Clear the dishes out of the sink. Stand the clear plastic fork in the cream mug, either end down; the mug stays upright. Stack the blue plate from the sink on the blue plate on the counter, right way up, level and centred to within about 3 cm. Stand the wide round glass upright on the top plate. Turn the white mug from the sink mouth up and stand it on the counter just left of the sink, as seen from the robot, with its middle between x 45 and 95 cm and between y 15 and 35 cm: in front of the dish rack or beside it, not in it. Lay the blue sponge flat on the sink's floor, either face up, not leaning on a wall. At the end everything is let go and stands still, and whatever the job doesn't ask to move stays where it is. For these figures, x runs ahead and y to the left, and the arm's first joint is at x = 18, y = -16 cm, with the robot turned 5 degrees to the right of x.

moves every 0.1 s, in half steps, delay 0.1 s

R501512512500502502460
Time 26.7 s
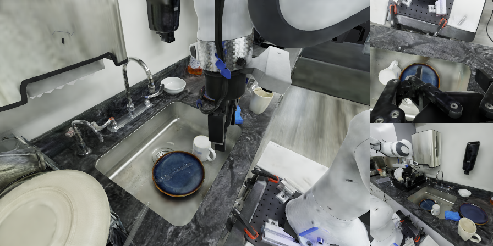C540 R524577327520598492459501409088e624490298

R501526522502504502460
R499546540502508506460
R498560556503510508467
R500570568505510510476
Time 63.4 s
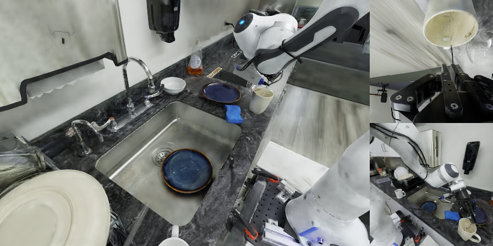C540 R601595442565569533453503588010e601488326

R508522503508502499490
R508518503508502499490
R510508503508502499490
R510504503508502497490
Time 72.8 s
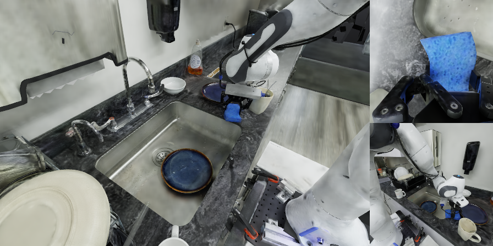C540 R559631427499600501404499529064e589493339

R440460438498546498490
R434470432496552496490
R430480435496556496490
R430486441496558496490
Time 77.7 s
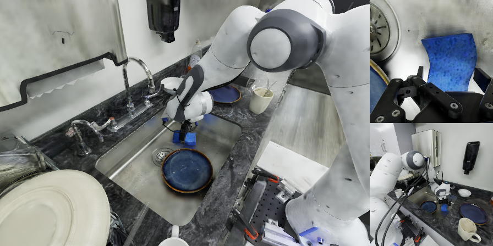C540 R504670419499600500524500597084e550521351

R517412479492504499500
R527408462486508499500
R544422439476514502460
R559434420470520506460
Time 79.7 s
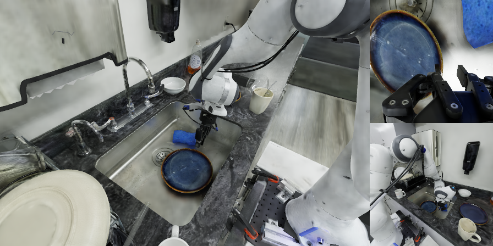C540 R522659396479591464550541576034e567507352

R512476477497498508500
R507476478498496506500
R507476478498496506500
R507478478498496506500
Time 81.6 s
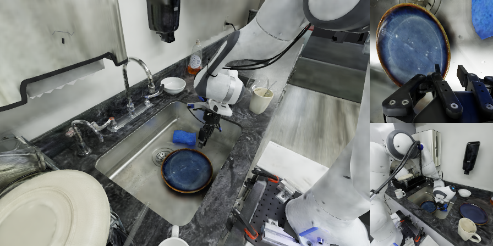C540 R523656392477590462548544576034e570504350

R498502506
R496500506
R498500506
hold
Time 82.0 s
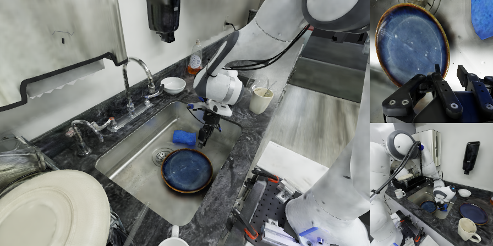C540 R523656393477590463548544576034e570505350

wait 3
R498514494
R495528490
R491546483
R487560481
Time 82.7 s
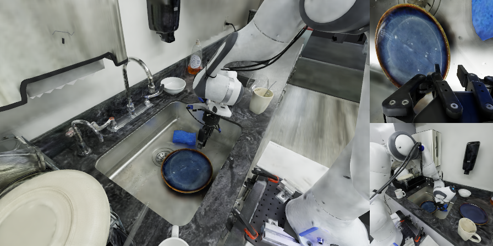C540 R522658391476589462548545575034e568506351

R487564485
R489562489
R490546495
R494532500
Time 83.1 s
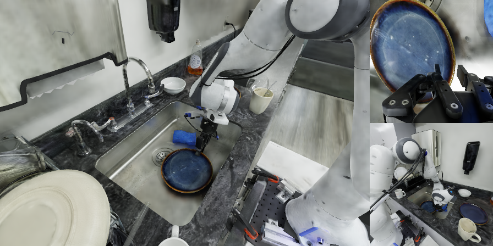C540 R521666388477589461548546575034e565510353

R496518506
R497508508
R497504508
R500502506
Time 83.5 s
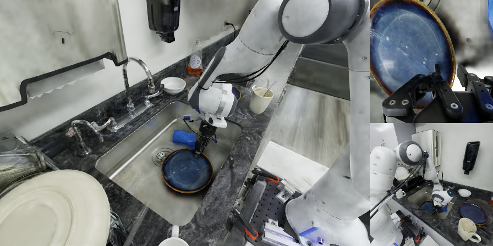C540 R520668388477589461548546575034e563512354

R500504506506500500466
R500504504506500500466
R502504502504500500468
R506502500504500498477
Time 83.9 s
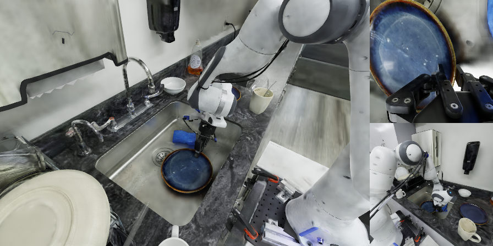C540 R519668388476589461548545575020e564511354

R508504501504500498480
R510506501504500498480
R506492496504500498480
R503480492
R497458484
R494436476
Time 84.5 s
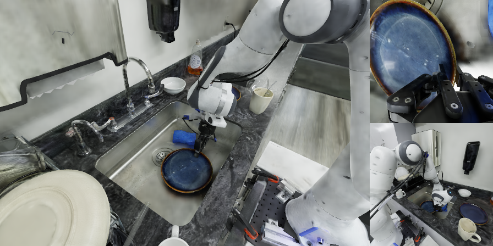C540 R518667388476589462548545575019e564510353

R492410465
R493390457502500496482
R501372460500500496484
R506360462498502496484
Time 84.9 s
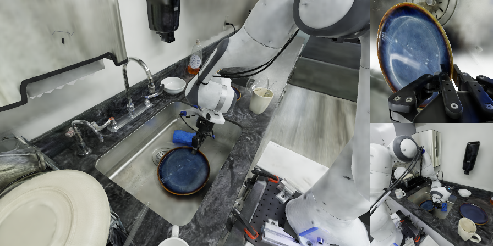C540 R514657386476590464547543577015e567505347

R518370471496502496485
R525382480496502496486
R529416482494502496487
R527442480494502498488
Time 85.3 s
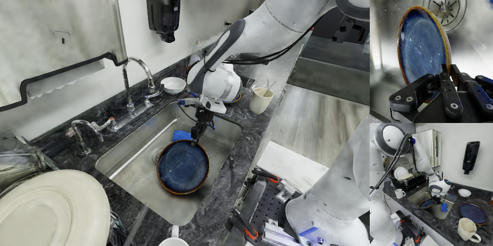C540 R514643385476591465547542578013e574498341

R522462477494502498490
R520472477494502496490
R517472479494500496490
R513470483494500496490
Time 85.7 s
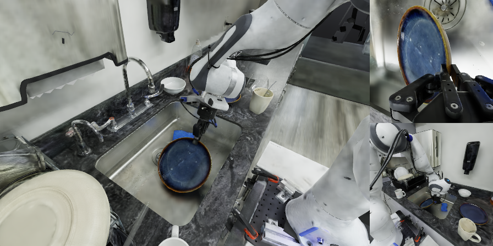C540 R515642384476590465547543577013e576497339

R511470485
R507476488
R505486492
R502496496
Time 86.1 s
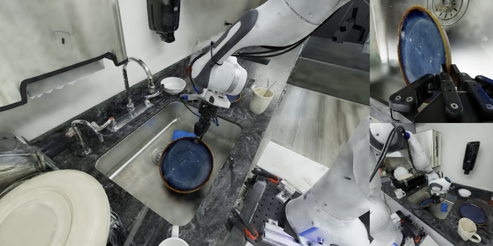C540 R516638383477590463548544576013e578495338

hold
R500506502
R500506504
R498506504
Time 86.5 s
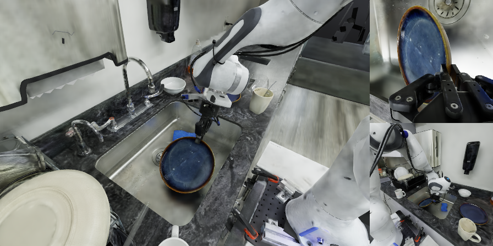C540 R517638382477590463548544576013e579495337

R498506504
R491494509500490500490
R487482517500482502490
R476462526500468502490
R468446536498456504490
R461436542498448504490
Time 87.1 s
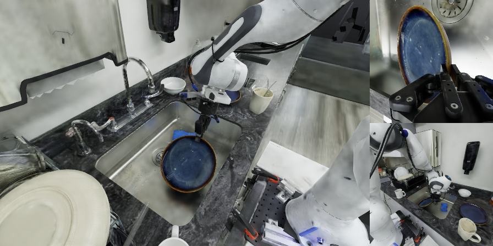C540 R516634383483590460539543581013e579495337

R457434545498442506490
R457436547498440504490
R457440549496440504490
R455444549496438504490
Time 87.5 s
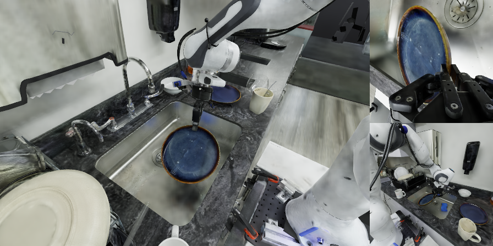C540 R512622388493590457515544588013e578496338

R453446549494438504490
R451448549494436504490
R453450547494436502490
R461458552494436502490
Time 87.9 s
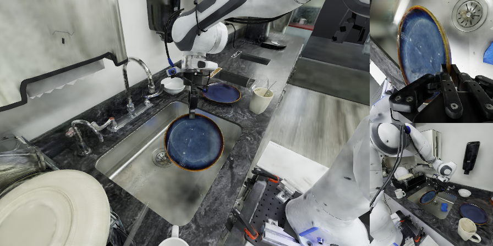C540 R508611394506589455489545589013e574499341

R470468554494436502490
R484480559492436501490
R496490562492436501490
R504496562490436501490
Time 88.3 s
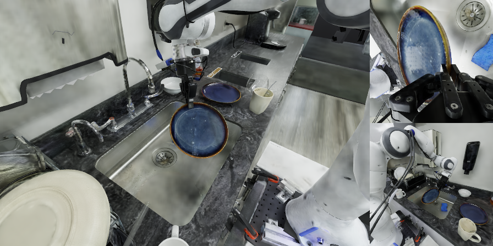C540 R507605401520589459465546582013e569503345

R506498563490436501490
R508498563490436503490
R508496563490436503490
R508496561490436501490
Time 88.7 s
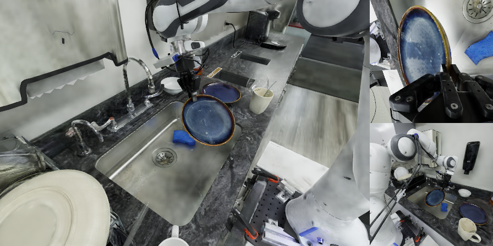C540 R511603409532588465443547567013e565506348

R510494561490436501490
R510496559490436499490
R510496559490436499490
R510496559490434499490
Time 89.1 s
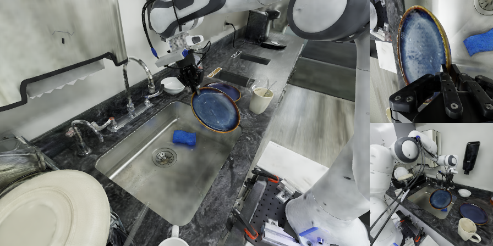C540 R515600418542587475427549548013e563508350

R510498559490434499490
R512498559490434499490
R510498561492434499490
R510500563492434499490
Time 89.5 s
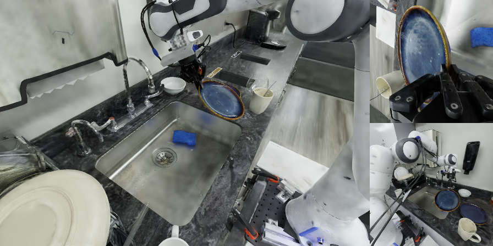C540 R520598425550586486418552524013e563509350

R508500565494434502490
R508498563494432502490
R510498561494432502490
R516498555494430502490
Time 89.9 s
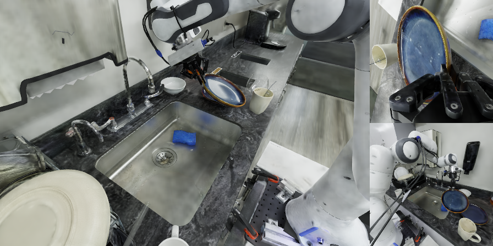C540 R522596435553585499415553500013e564508350

R521500549494430502490
R527506542496430502490
R534510536496430502490
R538514531496428502490
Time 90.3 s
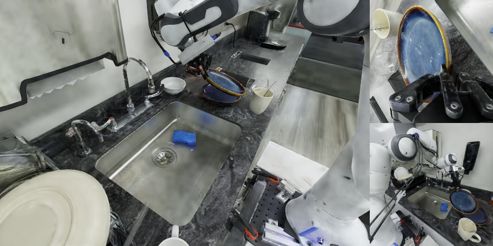C540 R527595444552584514420554475013e568505348

R540516525496428500490
R541518523496428500490
R541516521496428500490
R539518521498428500490
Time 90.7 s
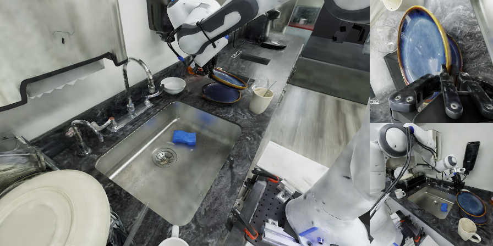C540 R535596449547584528431555453013e575499344

R539516523498428500490
R531526518498436500490
R523534512498444502490
R510550505498458502490
